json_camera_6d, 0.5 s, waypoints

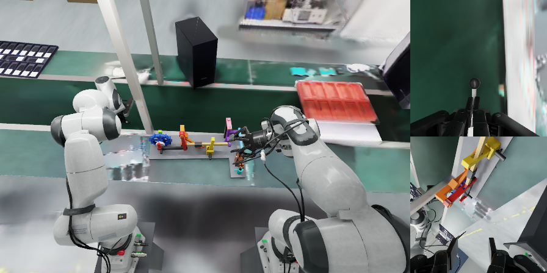R 117 42 998, -82 21 53, 31 95 10, 46. L -513 -100 1419, 1 53 85, -14 84 -52, 5. Camera 1185, 2 -53 -85
{"right": {"position": [0.117, 0.042, 0.998], "rotation": [0.481, -0.249, 0.841, 0.307, 0.946, 0.104], "gripper": 0.046}, "left": {"position": [-0.513, -0.100, 1.419], "rotation": [0.990, 0.118, -0.082, -0.143, 0.840, -0.523], "gripper": 0.005}}

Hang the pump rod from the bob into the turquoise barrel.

{"right": {"position": [0.117, 0.041, 0.998], "rotation": [0.481, -0.249, 0.841, 0.307, 0.946, 0.105], "gripper": 0.046}, "left": {"position": [-0.522, -0.037, 1.254], "rotation": [0.988, 0.121, -0.093, -0.152, 0.837, -0.526], "gripper": 0.000}}
